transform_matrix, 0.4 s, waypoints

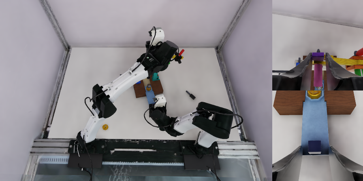R 238 -69 50, 92 20 -34, 22 -98 1, 46. L 430 -30 329, 94 23 -27, 23 -97 -2, 20. Camera -185 27 990, 49 1 -87, 1 -100 -1
right matrix: 0.331 0.218 0.918 0.238 0.081 -0.976 0.202 -0.069 0.940 0.007 -0.341 0.050; gripper: 0.046
left matrix: 0.264 0.233 0.936 0.430 0.039 -0.972 0.231 -0.030 0.964 -0.025 -0.266 0.329; gripper: 0.020

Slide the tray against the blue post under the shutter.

right matrix: 0.328 0.220 0.919 0.242 0.073 -0.975 0.208 -0.067 0.942 -0.001 -0.336 0.052
left matrix: 0.265 0.232 0.936 0.430 0.039 -0.972 0.230 -0.030 0.964 -0.024 -0.266 0.329; gripper: 0.000
